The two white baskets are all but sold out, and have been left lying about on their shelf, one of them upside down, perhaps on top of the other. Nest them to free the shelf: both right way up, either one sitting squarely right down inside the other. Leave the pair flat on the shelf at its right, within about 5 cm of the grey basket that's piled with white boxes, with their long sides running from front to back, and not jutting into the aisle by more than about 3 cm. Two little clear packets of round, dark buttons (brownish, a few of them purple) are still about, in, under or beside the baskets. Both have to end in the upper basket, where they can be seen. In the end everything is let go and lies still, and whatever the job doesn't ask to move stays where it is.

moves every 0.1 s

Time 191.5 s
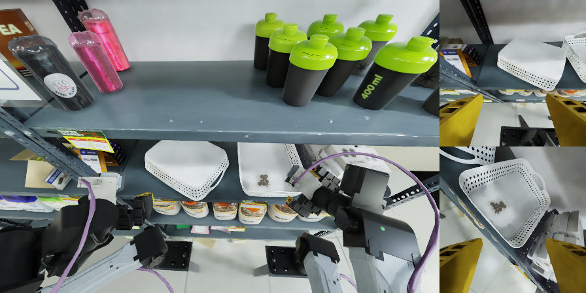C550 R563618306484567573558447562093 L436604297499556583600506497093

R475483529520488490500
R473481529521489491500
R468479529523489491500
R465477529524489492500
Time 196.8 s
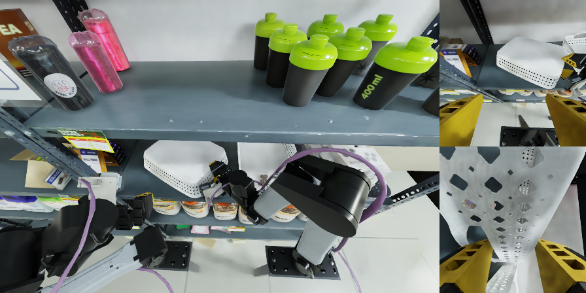C550 R492636335438527573483404520058 L436604297499556583600506497093

R499473499
R500464499
R499457500
R498458502
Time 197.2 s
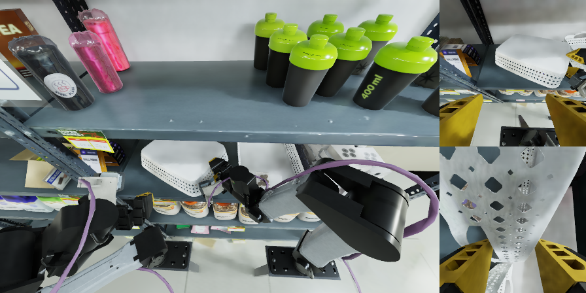C550 R492629335437527573482404520058 L436604297499556583600506497093

R498463502
R499475502
R500484501
R500487501
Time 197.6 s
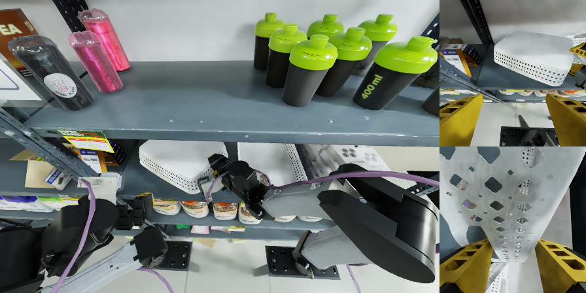C550 R492625335437529572480404522058 L436604297499556583600506497093

R499485502
R499481502503501504490
R498479503503501504490
R498479503503501504490
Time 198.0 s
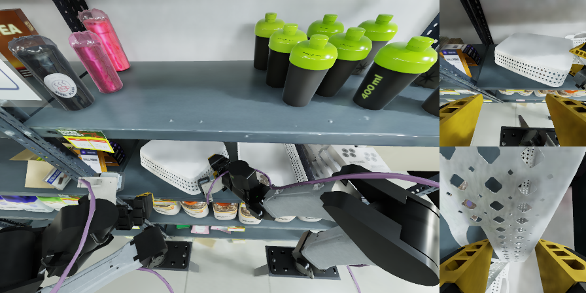C550 R492625335437530572480405522058 L436604297499556583600506497093

R498482503503501504490
R500491502502501503490
hold
R502501501
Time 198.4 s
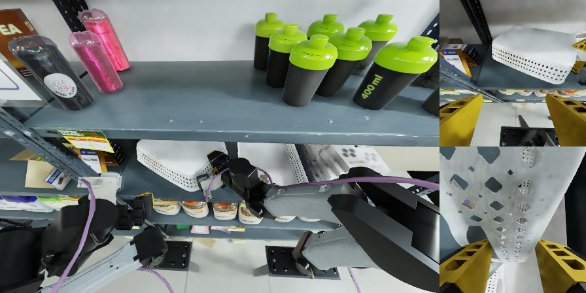C550 R492621335437527573482404520058 L436604297499556583600506497093

R501502500
hold
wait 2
R501502500
R501503500
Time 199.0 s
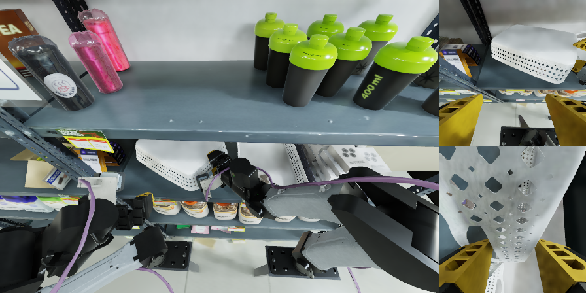C550 R492620335436525573483403519058 L436604297499556583600506497093

R501505499
R501505499
R501505499
R502506499
R502506499
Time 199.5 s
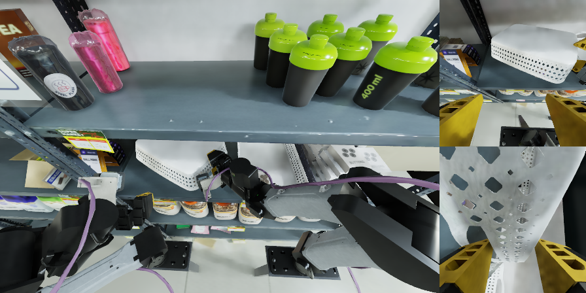C550 R492620335436525573484403519058 L436604297499556583600506497093

R501505499
R501503500
R500502501
hold
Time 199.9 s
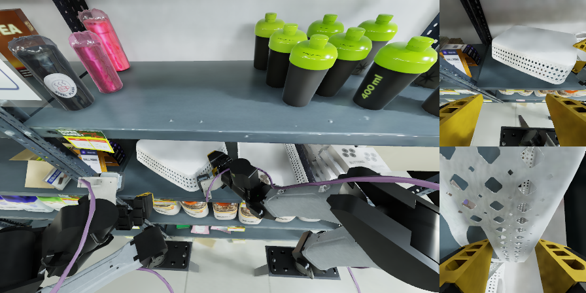C550 R492621335436526573483403519058 L436604297499556583600506497093

hold
hold
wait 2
R499499499497502505490
R498498497493504510490
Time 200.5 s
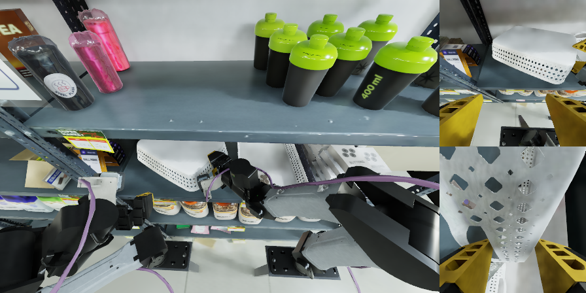C550 R492621335437526573485403521058 L436604297499556583600506497093

R498497496490507516490
R497496494488508520490
R498496493487509523490
R499496494486509525490
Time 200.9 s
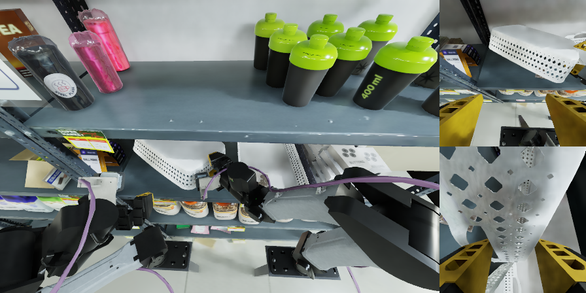C550 R491621333438524575501405531058 L436604297499556583600506497093

R500496495486510525490
R499494495486510526490
R499494495486510526490 L510508508501496496460
R500494495486510526490 L521517516502491491460
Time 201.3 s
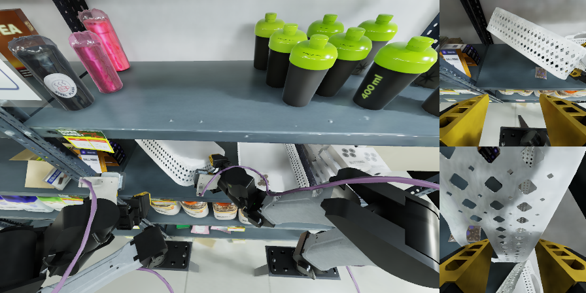C550 R490621331440520577526413542058 L436605297499556583600506497074

R501495496486510526490 L530526527504486485468
R501495496486511525490 L534528535506483480488
R501496496486510525490 L532524541508484475494
R501496496486510525490 L528520545510483473500
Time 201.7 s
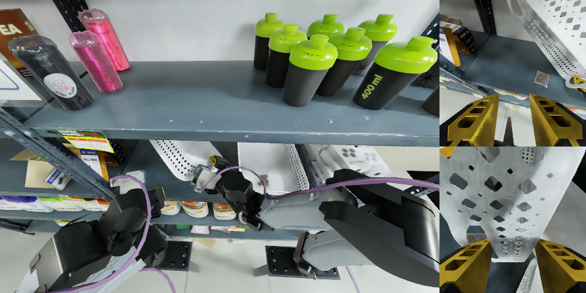C550 R490621329443516581552431550058 L442618305486557581597493522043

R502496497485510525490 L522513548512486474500
R502496497485510525490 L524508550514492475500
R501497498485510525490 L514505551514490475500
R501497498486509524490 L506503552515488474500
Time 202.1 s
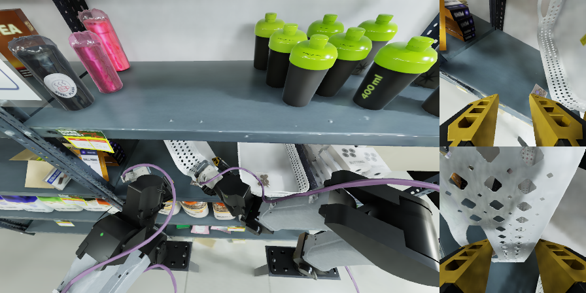C550 R489621327447514583571454553058 L444626318481555581588473538043

R501498498486509524490 L504499555516491475500
R500500498486509525490 L504496557517494475500
R500502499487508525490 L504495559518497477500
R500503499487508525490 L504494559518500478500
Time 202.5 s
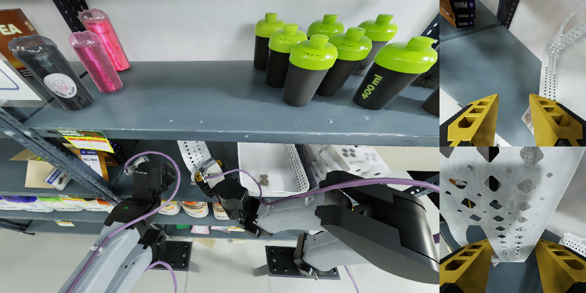C550 R489623326450513586583480552058 L442632332481556581575456549043

R501502500488508526490 L502495556519505478500
R502500499489507526490 L499495553519508478500
R502500499490507526490 L500493541519515479500
R503500499490507526490 L505489531519521480500
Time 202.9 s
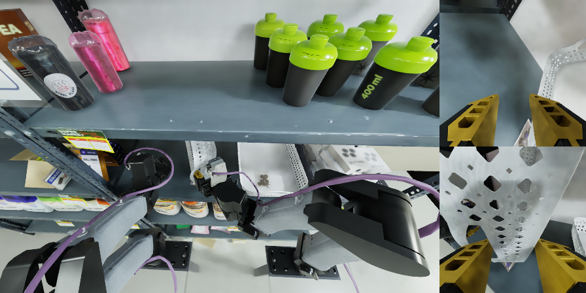C550 R487623325453509588588509546058 L437640344492556582563439548043

R503501499491506526490 L514483517518527483500
R504501500491506526490 L522479509517532485500
R504501500492506525490 L531478499515534488500
R504499500492505524490 L534479492514534490500
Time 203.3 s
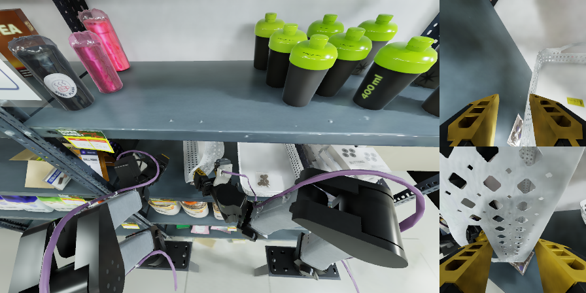C550 R487623325456504590584537539058 L439638346518547587558424529043

R504499500493504522490 L536477490512532492500
R504500500494504519490 L534476489511530494500
R504503499495503515490 L531477489509526495500
R503504499496503512490 L526476490508523495500
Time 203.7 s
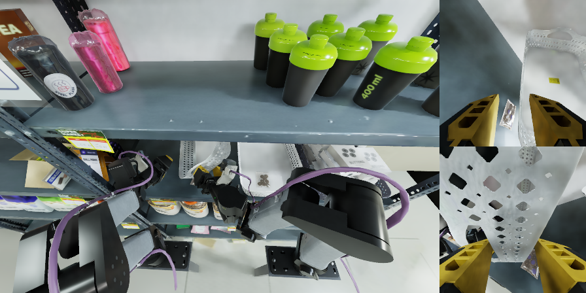C550 R487622326460500591575558533058 L447634343540539583556418511043

R503504498497502506490 L519478494508517497500
R502505498 L512483496506512498500
R502505498 L509488497505508499500
R501506498500500496490 L506488499505506500500
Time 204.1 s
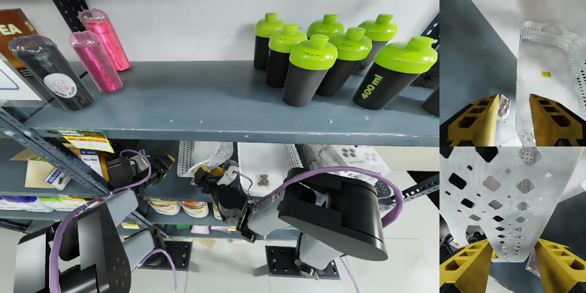C550 R487621326461498592570564531058 L450632342548536580555416505043

R501507498500499495490 L505488500505505500500
R500507498500499495490 L504488500505505501500
R500507498500499495490 L503490500504504501500
R499506499500499495490 L501493500503503501500
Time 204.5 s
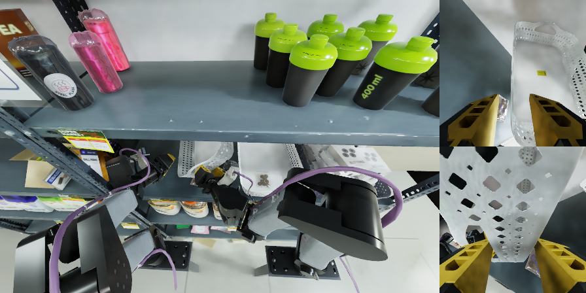C550 R487622325461498592571564531058 L451629342551534579555417500043

R499505499500499495490 L501498500
R499504499500500496490
R499504500500500497490
R500504500
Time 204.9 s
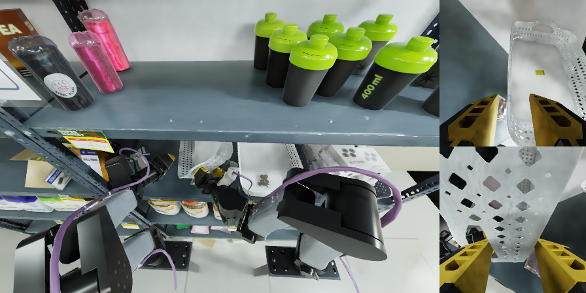C550 R487622325461499592572562532058 L451629342552533579555417499043

R500503501
hold
hold
hold
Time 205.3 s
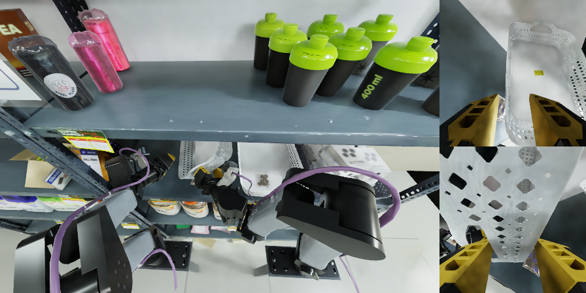C550 R487623325461500592573561531058 L451629342552533579555417499043

hold
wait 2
L506509507
L513517515499500499500
L517521520
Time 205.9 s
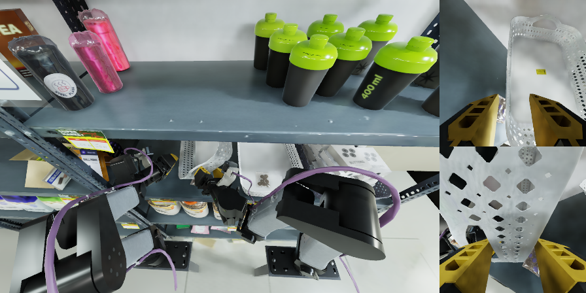C550 R487623325461500592573561531058 L455633344555535576554416500043

L515520521502498500500
L510514519504496501500
L507511517505496502500
L502504511505495502500
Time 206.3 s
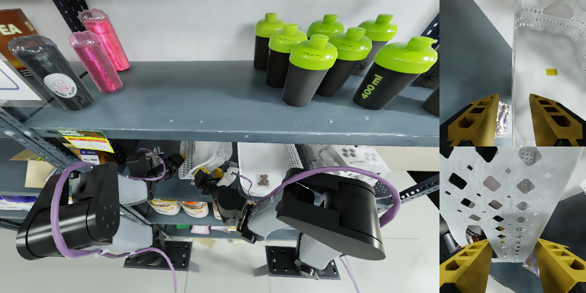C550 R487623325461500592573561531058 L460639349557535574553415499043

L499500506505495501500
L496497503504495501460
L498500500502496501460
L498503498500496500481
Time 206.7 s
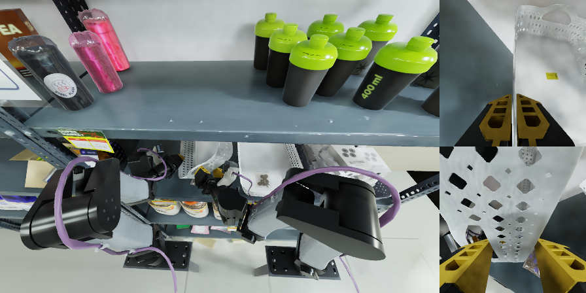C550 R487623325461499592573561531058 L459638351555533577553415499002

L500502497
L500503497502499502500
L501503498502500503500
L501502498502500503499
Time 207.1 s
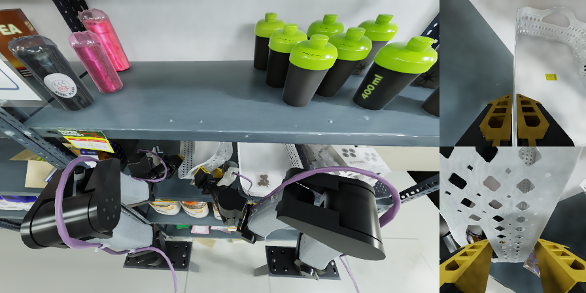C550 R487623325461499592572562531058 L459638351553533578552415500002

L501502498501500503499
L501502498501501503499
L502502499501501503499
L502502499501501503499
L502502499501501503499
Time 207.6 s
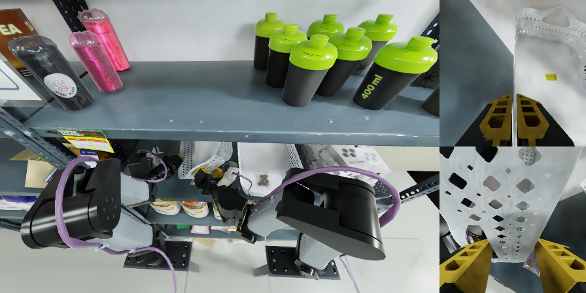C550 R487623325461499592572562531058 L459638351553533578552415500002

L501502499501501503499
L501501499501501503499
R500500500500500499515 L501501499501501503499
R500500500500500499515 L501501499501501503499
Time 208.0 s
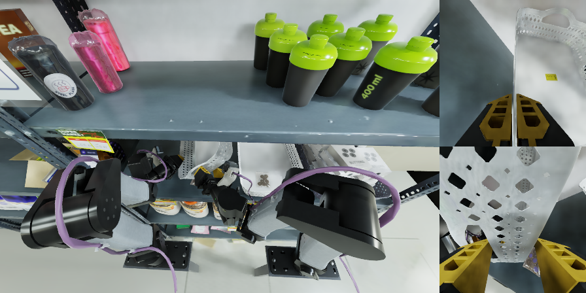C550 R488624325462500592574561530065 L459639351552533579553415501002

R500500500500499499513 L501501499501501503499
R498495499501498502500 L504500498501503502499
R497494498501497503500 L505499498502504501499
R496494498501497504500 L505499498502504501499
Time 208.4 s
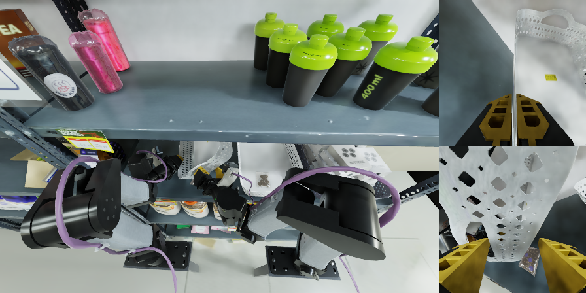C550 R488625325463502593576558529071 L458639351550534579554416502002

R500494489500497504500 L505498498502504501499
R504494480500497504500 L505499498502504501499
R508493475500498504500 L505498498502504501499
R511490473501498505500 L504498498501503499499
R511491483501500505500 L498498500500499503499
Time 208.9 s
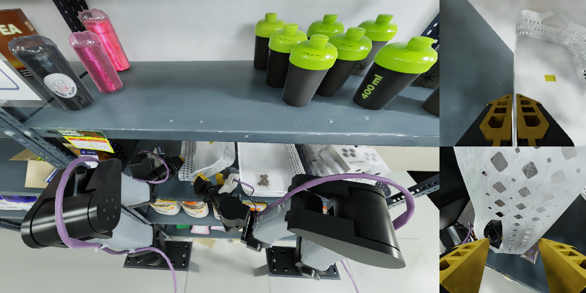C550 R489625319459502591575558532072 L460640350553534578557418497002

R510494492500502505500 L492499500499495507499
R521491492503508503511 L483500499498490514499
R533488488505513502511 L477500498498487519499
R543487495504518498507 L474503493497484522499
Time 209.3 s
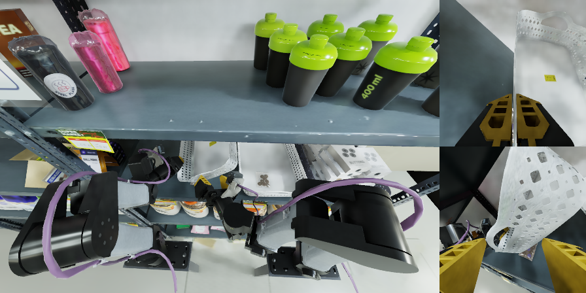C550 R492622315464499593576557531082 L458638349545539580569427496002

R550492506501523493500 L473504488495483521499
R548498517497523488500 L474503485494481520499
R546507522493521483500 L476500484493481520499
R543514527489518479500 L481501484491483520499
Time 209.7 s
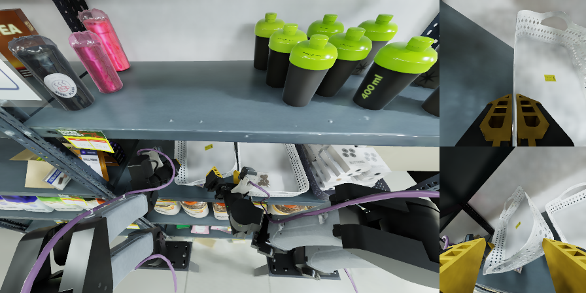C550 R504617320482500598583553515083 L453637345526547584584446504002

R539516528486515479500 L483503484489484519499
R540523531482512479500 L482505487487484518499
R542531532478509478500 L480500491487485517499
R543538532473506479500 L479491497489487515499
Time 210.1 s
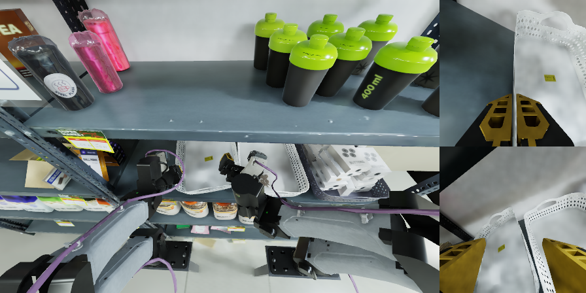C550 R518617331500513599592539494083 L453641339512561578594467512002

R541541530471503481500 L479486499491489513499
R538543524469500484500 L480486499492491510499
R536545519468498486500 L481485499493492508499
R531549511467495487500 L484486500496492505499
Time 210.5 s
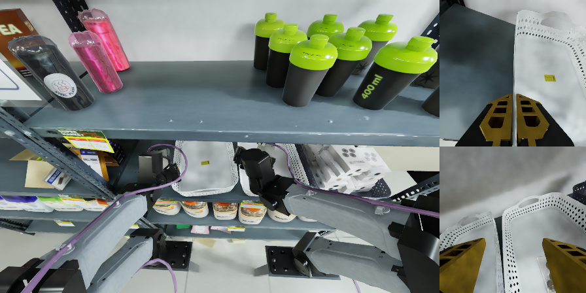C550 R533623342510536593595524481083 L451640338504569572597480513002

R527552505466493488500 L486487502499491502499
R522554494465491489500 L487489502500491500499
R519552487465490491500 L488489502500490500499
R514548478467490493500 L488489502500490499499
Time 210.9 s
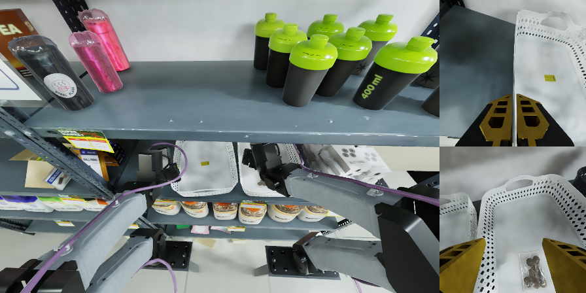C550 R541634343509560579598510482083 L450640338503570572598482513002

R512544472468490494500 L488489502500490499499
R509539469470491495500 L489491503501491499499
R508533470472492496500 L492492503502493498499
R507527472476494496500 L495493503503495498499
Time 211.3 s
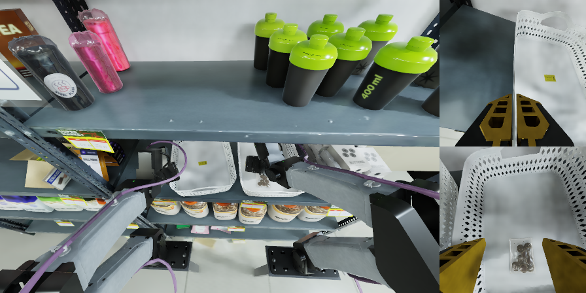C550 R543641338505577564599503490083 L448639337499571570597484518002

R507523473478495497500 L497493504503497498499
R506519477483498498500 L499493504503498498499
R506515482487500498500 L501493505503500498499
R505512486491501499500 L502494504503501499499
